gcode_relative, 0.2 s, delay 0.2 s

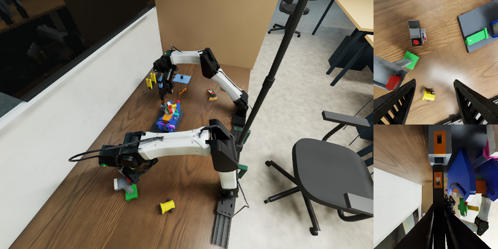R 477 -135 141, 0 87 -49, -100 -1 -2, 16. L 365 311 159, 18 -20 -96, -41 -91 11, 69. Camera 117 508 782, 19 -59 -79, -95 -31 0

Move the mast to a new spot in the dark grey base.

T1 G91 G1 X0.0 Y0.0 Z0.0 A0.0 B0.0 C0.0 S0.3
T2 G91 G1 X-12.9 Y17.5 Z-6.9 A0.3 B3.0 C7.1 S69.8
